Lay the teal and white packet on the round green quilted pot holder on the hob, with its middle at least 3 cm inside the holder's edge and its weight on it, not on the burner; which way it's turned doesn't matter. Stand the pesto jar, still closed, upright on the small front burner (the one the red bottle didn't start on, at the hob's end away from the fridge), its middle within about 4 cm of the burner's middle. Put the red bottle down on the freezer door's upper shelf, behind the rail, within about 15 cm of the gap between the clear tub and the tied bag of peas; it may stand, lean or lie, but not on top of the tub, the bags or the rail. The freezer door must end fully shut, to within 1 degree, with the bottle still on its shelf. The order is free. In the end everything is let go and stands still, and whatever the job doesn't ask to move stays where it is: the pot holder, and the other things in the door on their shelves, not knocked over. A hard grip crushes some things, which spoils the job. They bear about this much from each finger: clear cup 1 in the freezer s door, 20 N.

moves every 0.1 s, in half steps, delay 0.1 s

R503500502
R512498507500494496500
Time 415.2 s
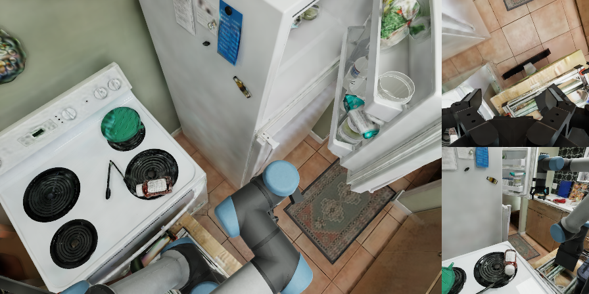C567 R527701285498600498530498405085

R528496516503486490500
R543494526503478486500
R556494536503472481500
R565490543502466476500
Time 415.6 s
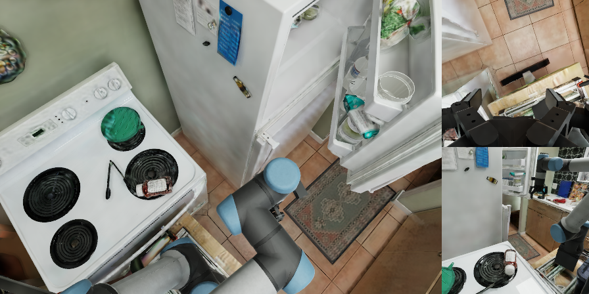C567 R534700289507600500541497409085

R575486551500460470500
R582480559501456466500
R585476565500454463500
R586470571497452460500
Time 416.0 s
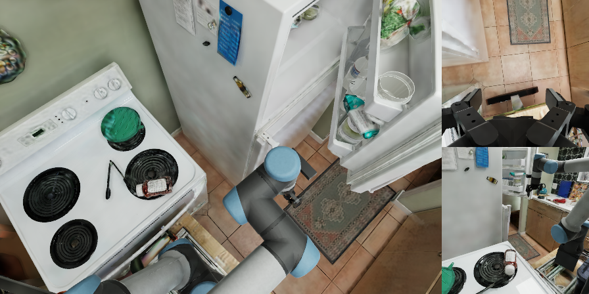C567 R549696299527596506562487423085

R588466576495450456500
R585460582493450455500
R580456583490450451500
R572452584489454450500
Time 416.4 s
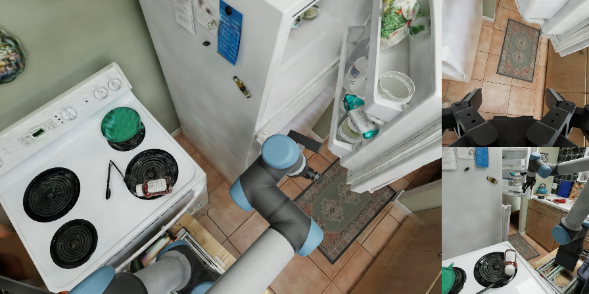C567 R565689314551585515576464446085

R566448583486456447500
R558446580485460448500
R548446575483462447500
R539448570482468449500
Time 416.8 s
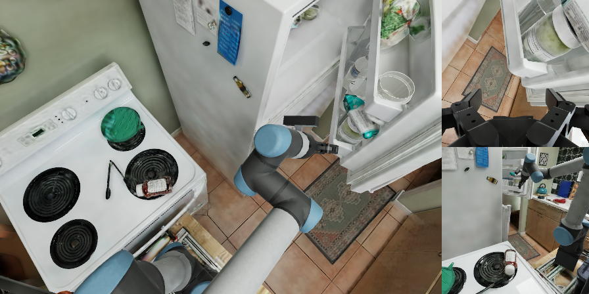C567 R576678329571565525570435470085

R529450564482472449500
R521452557482478449500
R511456550483480452500
R504460541483486456500
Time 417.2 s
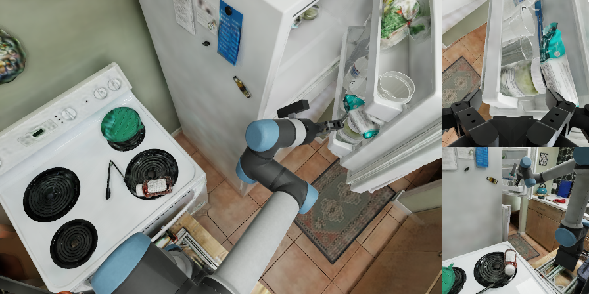C567 R581668339585542532548413488085

R498466536484488459500
R495472529485492464500
R492478523486494467500
R490482517488498473500
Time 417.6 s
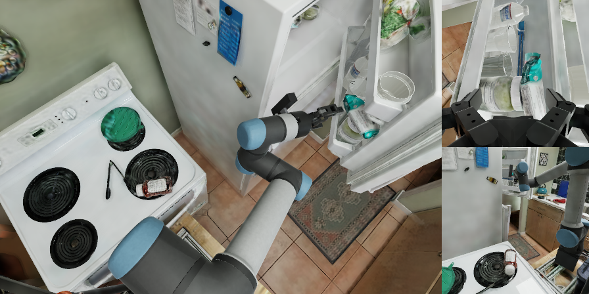C567 R580662345591524534526403499085

R489488512490498476500
R491492509494500483500
R492496507495500488500
R495502504495500493500
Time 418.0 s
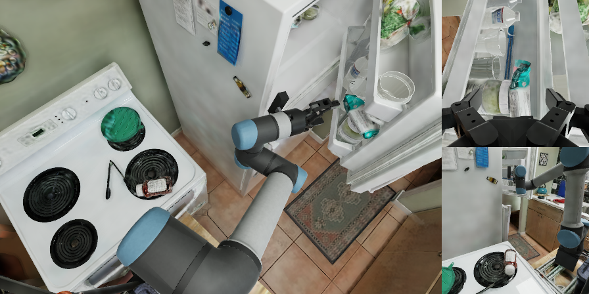C567 R579659346593513533513401503085

R498504503
R499504502
R499506502
R500506500
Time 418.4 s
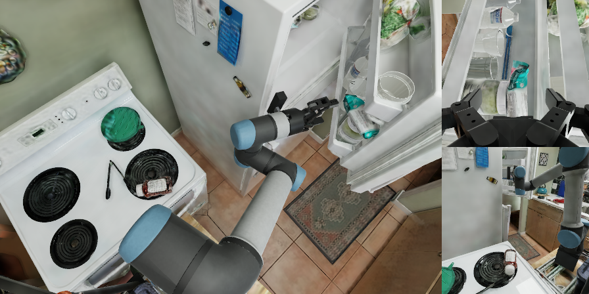C567 R578659347593512533511401504085

R500506500
hold
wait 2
R511500504502500497469
R522500510504500493469
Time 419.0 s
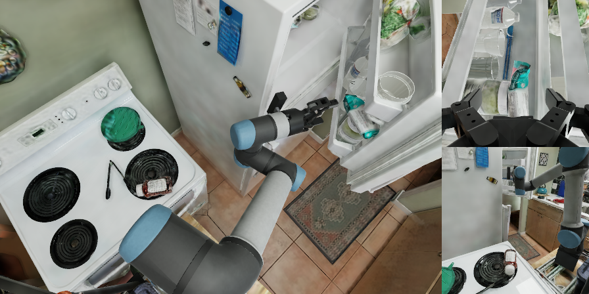C567 R579660347593512533511401504083

R530498512504500489471
R533498511503500490487
R533496511503500490500
R533496511503500490500
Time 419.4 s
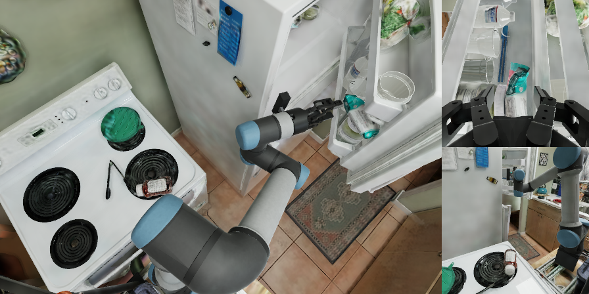C567 R583660349594506534505400502054

R533496511504500489500
R522496505504500493500
R524496506504502493500
R526494507502502492500
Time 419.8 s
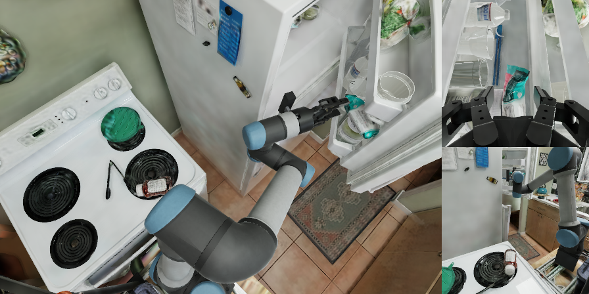C567 R588660351594500534500400500054

R533494511504500489500
R533494511504500489500
R533496511506500490500
R534496510503502490500
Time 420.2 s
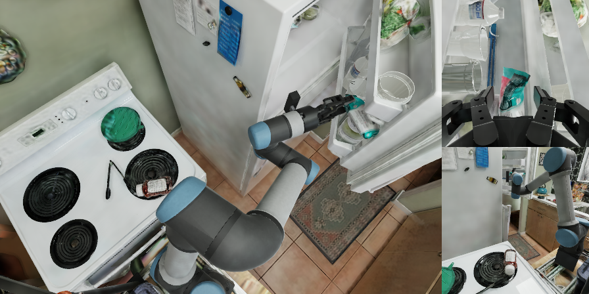C567 R594659353594492534493400498054

R534496510503500490500
R524496506502500492500
R512496502
R503496499
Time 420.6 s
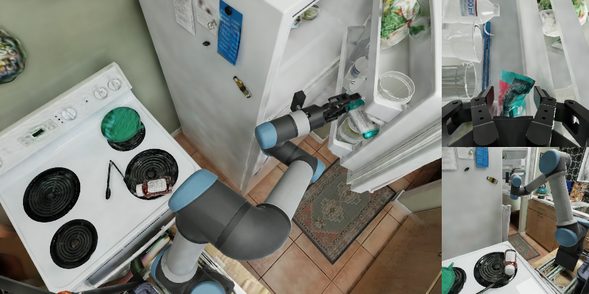C567 R598659355593488534488401496054

R503496499500500500460
R503496499500500500460
R501496498500500500460
R501496498502500501463
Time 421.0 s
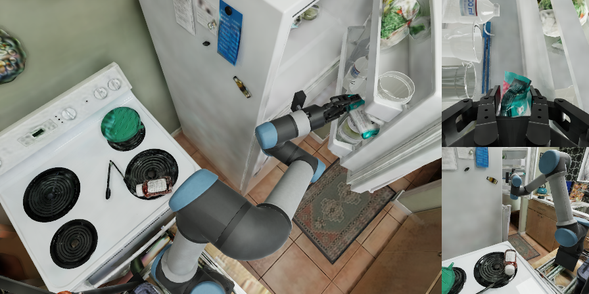C567 R598659355593488534488401497033

R501496498502500501467
R501498498500500500467
R498496499501500498467
hold
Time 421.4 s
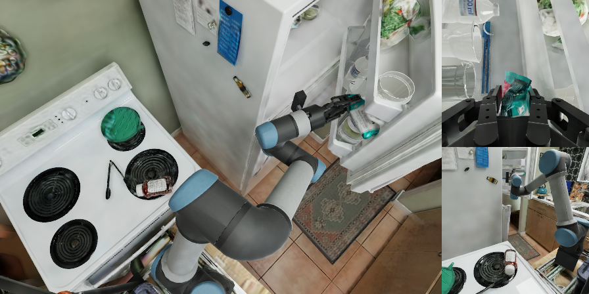C567 R598659355593488534488401496033

hold
hold
hold
R488500505
R477500508
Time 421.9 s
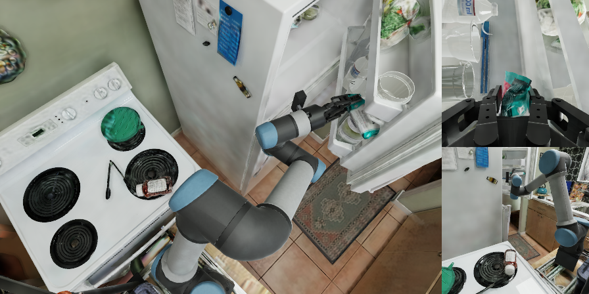C567 R598658355593487534488401496033

R468498512
R468498512
R467498514
R467496514
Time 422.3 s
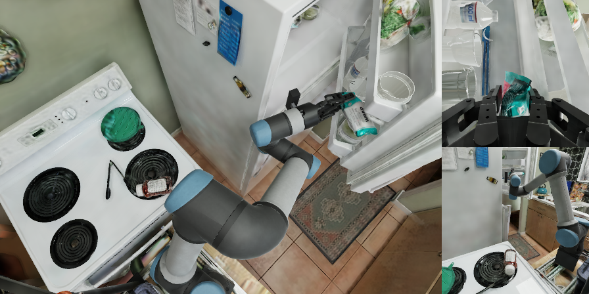C567 R592658357593488533488401496033

R467496514
R479496509
R477498504500496500490
R474498497500492500490
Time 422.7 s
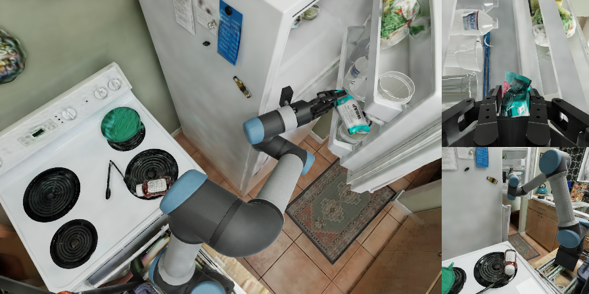C567 R588658358593488534488401496033

R463498496500490500490
R464496494500488500490
R463498496500488500490
R466498495500488500490
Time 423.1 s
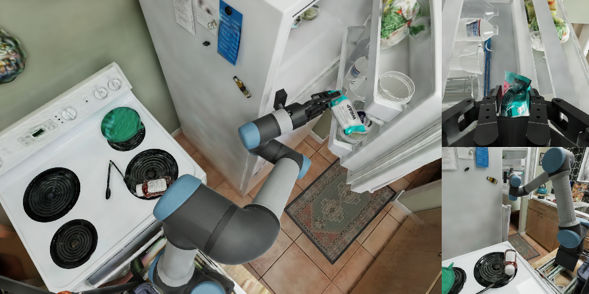C567 R582658357591488540489401495033

R471500495500490500490
R472500496500492500490
R476500498500492500490
R475494495500492500490
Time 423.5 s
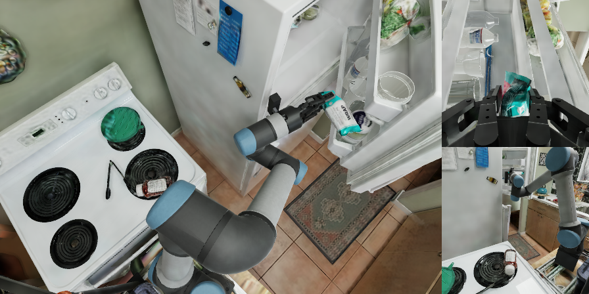C567 R577658356588488545489401494033

R474486493500490500490
R472482489500488500490
R473482492500488500490
R474484490500488500490
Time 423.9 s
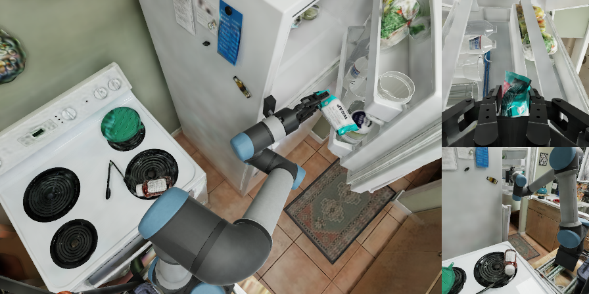C567 R573655355585488551489401494033

R475486491500490500490
R485492494500494500490
R495498497
hold
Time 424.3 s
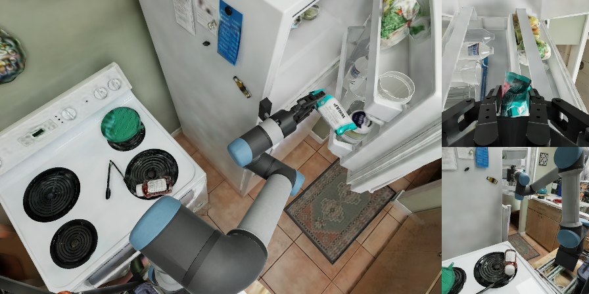C567 R569652354583487555489401493033

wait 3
R471506498495498504490
R400520490489494512490
R313540470477488521490
R257558436467486523490
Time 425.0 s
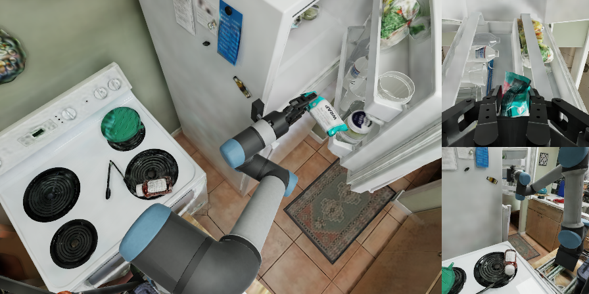C567 R554656352581497558497400500033

R253570402460486519490
R293568390464488512490
R368550413476490507490
R441524458490494501490
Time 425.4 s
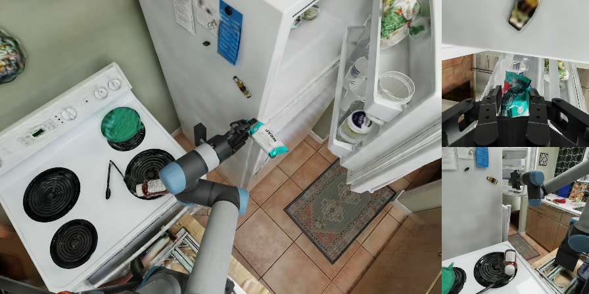C567 R516668334576518562505403522033

R485508490
hold
hold
hold
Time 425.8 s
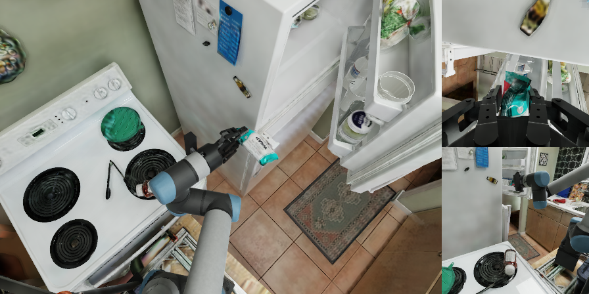C567 R514669333575518563505403523033

R490506517496496503490
R464518565488484505490
R420540632479468509490
R367570689469450510490
R312602723462436515490
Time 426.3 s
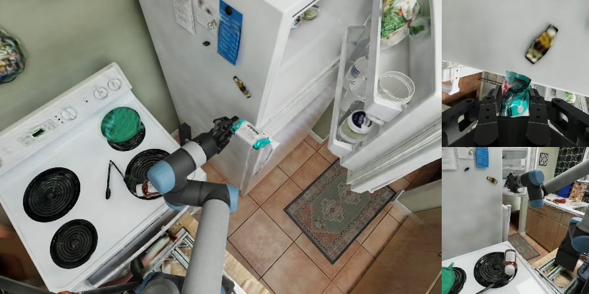C567 R501676353562530572504406535033

R365574649474454511490
R328594645467450514490
R270630651458440518490
R297614627464448515490
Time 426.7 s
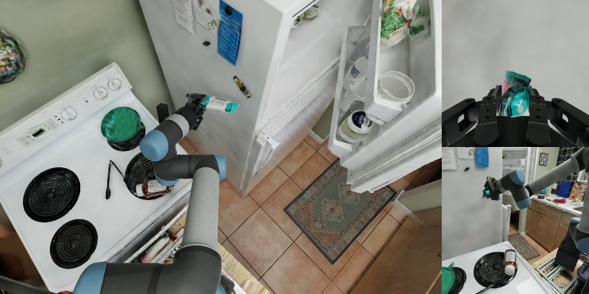C567 R467695384530553580496417556033

R277628596463448516490
R233654574457442520490
R265636561463450518490
R273634522463454516490
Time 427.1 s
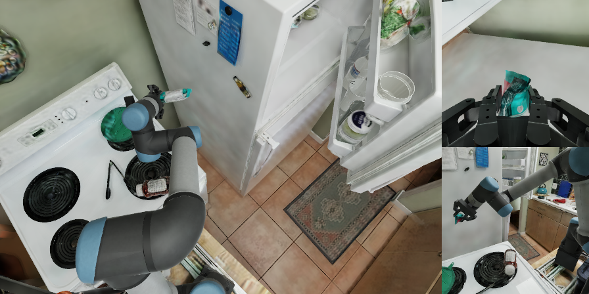C567 R422721399496573568483433572033

R255646497461452517490
R286626493466460516490
R320610471470466513490
R331604459468468512490
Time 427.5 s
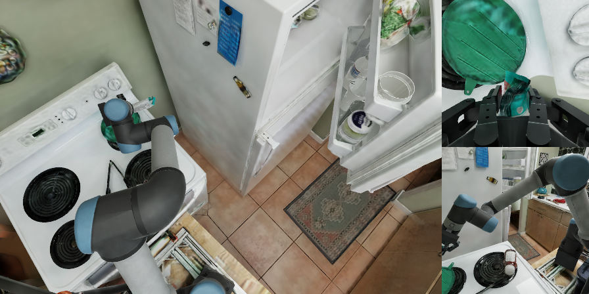C567 R388741398476584549471445579033

R305618447464464515490
R381574459477478508490
R449532481491490504490
R487510495
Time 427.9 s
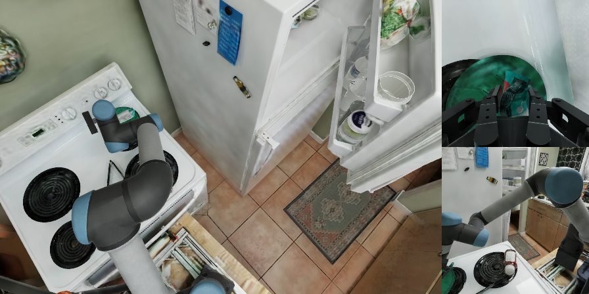C567 R362757390464588529460457581033

hold
hold
hold
R500514500
R500524500
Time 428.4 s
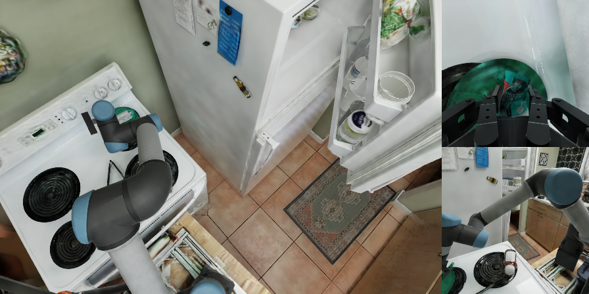C567 R362758390463588530460456581033

R500520500500500500515
R500510500500500500515
R500502500500500500515
R500502500500500500508
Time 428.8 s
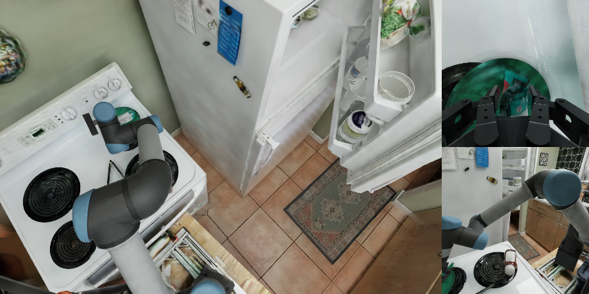C567 R362760390463588530460456581047

hold
hold
hold
hold
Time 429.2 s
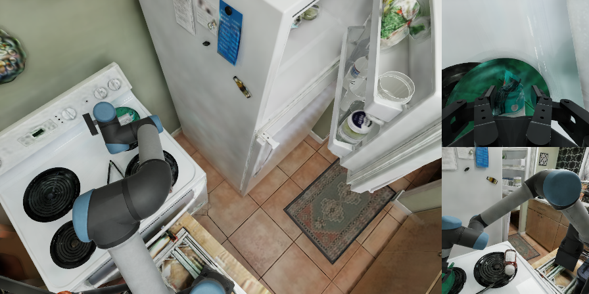C567 R362760390463588530460456581047

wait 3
R505490496500500500538
R508480493500500500538
R509470491500500500537
R511466492500500500523
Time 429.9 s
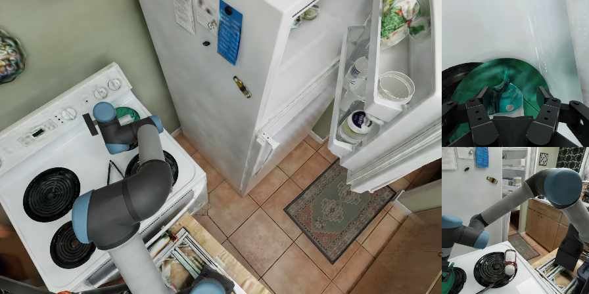C567 R363758389463588529460457581075

R513462493500500500510
R513464493
R513464493
R513462493
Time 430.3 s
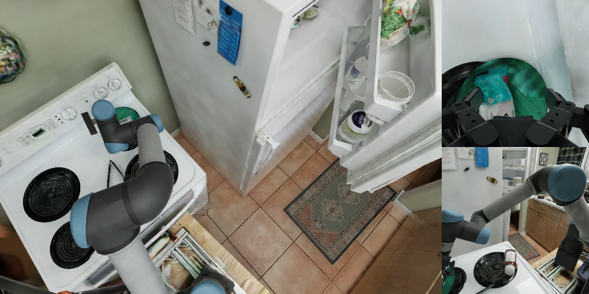C567 R365753388463588529460457581085

R513460493
R513460493
R513462493
R515462494
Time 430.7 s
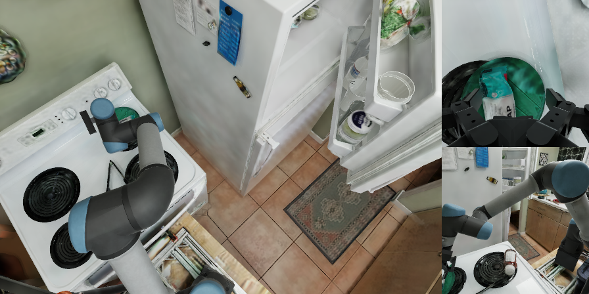C567 R366748386463588529460457581085

R511474497
R507484499
R502492501
R502492501
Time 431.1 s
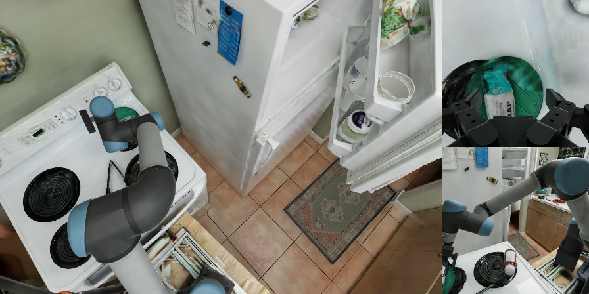C567 R367745386463588529460457581085

R502494501
R502496501
hold
hold
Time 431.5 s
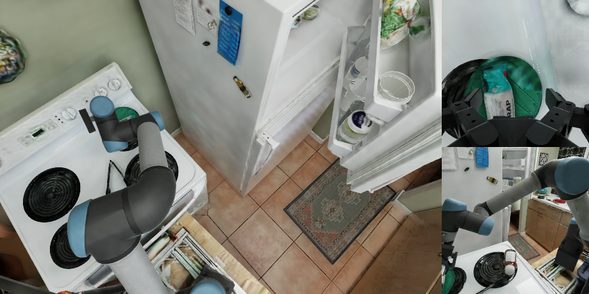C567 R368745386463588529460457581085

hold
R510504487497504496500
R540514449490512485500
R582526394483522470500
R621534340477530455500
R652534301476534445500
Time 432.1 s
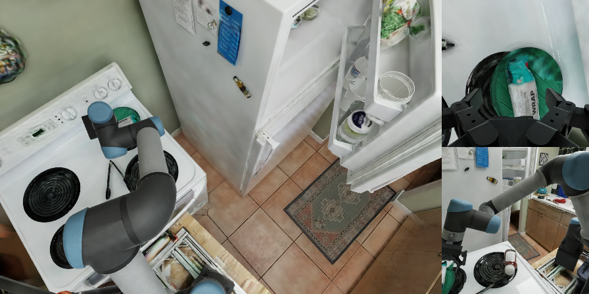C567 R381749369482595524464471589085

R673526278477534439500
R682516276480530436500
R668508296486522442500
R639502337492514452500
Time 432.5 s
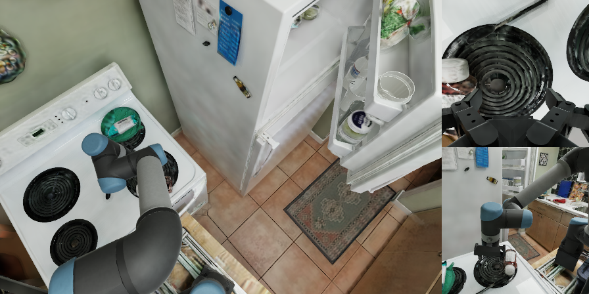C567 R409752334519598512475493597085

R588498395497508469500
R537498454499504486500
R506500490
hold
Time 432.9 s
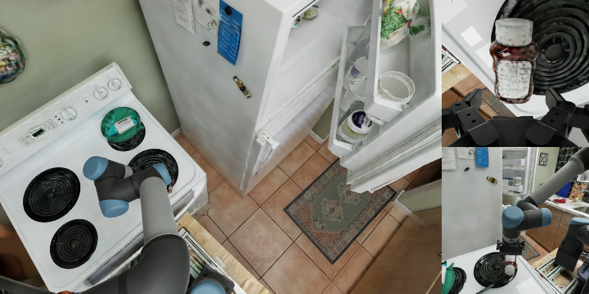C567 R425752316537593508480500598085

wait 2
R498512499501500494500
R496524500501500489500
R496534500503500486500
R495532502502500488500
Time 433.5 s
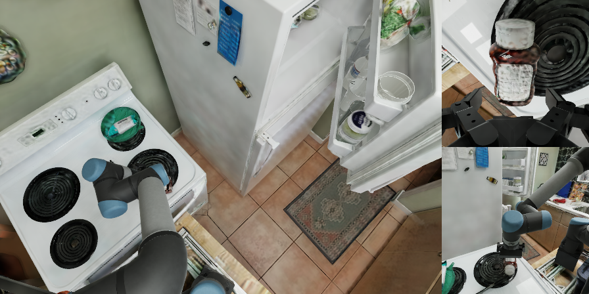C567 R424756316542591508480500598085

R495532502503500486500
R496532500503500486500
R496524500503500490500
R497524501502500492500
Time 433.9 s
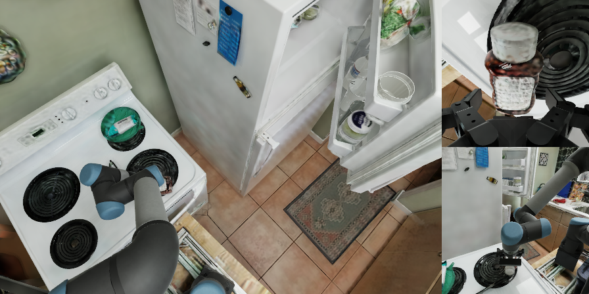C567 R424761316549587510480500598085

R497526501501500489500
R499534502502500485500
R499534502503500486500
R499534502503500486500
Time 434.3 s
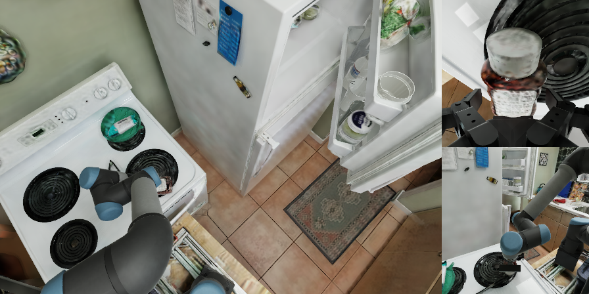C567 R424766316555583511480500598085

R499530502503500486500
R498520499501500489500
R498510499
R498502499500500500460
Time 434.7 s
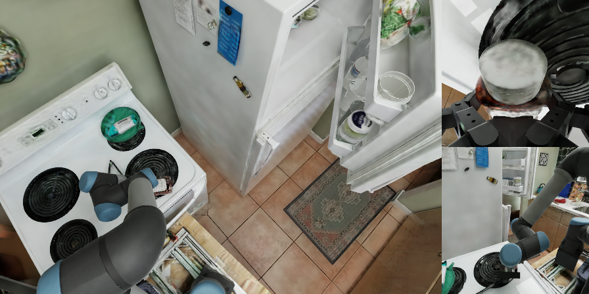C567 R424770316561579512480500598085

R499502502500500500460
R499502502500500500460
R499502502500500500460
R500502500500500500460
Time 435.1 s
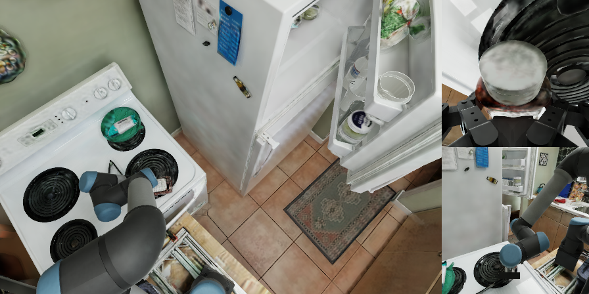C567 R424770316561579512480500598075

R500502500500500500460
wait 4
R498490499
R498478499
R500468500
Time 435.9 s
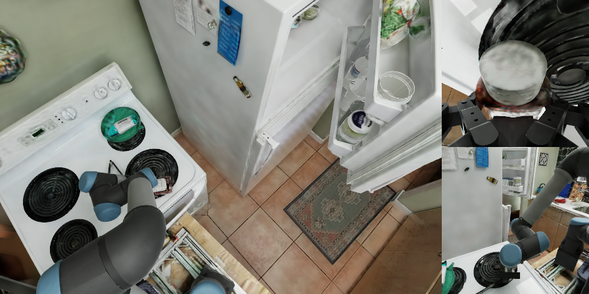C567 R424768316561578512480500598075

R500464500
R499464502
R499462502
R499464502
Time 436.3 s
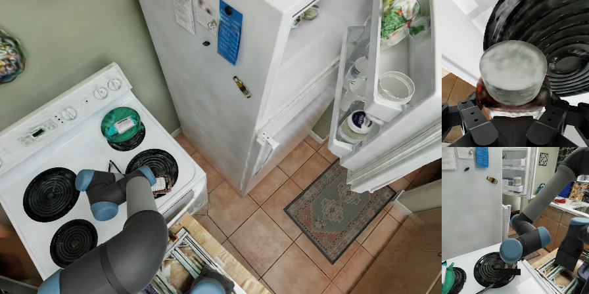C567 R424763316561578512480501598075

R499462502
R499474502
R499486502
R499494502
